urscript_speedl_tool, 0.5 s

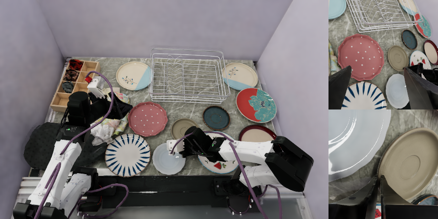R 147 940 379, -46 81 38, -9 -46 88, 7. L -136 721 451, 58 30 76, 76 -53 -38, 87. Camera 964, 4 86 52, 100 -4 0

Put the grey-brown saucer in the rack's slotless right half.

speedl(in_tool([0.039, 0.037, -0.140, 0.14, -0.05, -0.09]), a=5) # right
rq_move(255) # right
speedl(in_tool([0.000, 0.000, 0.000, 0.00, 0.00, 0.00]), a=5) # left
rq_move(0) # left
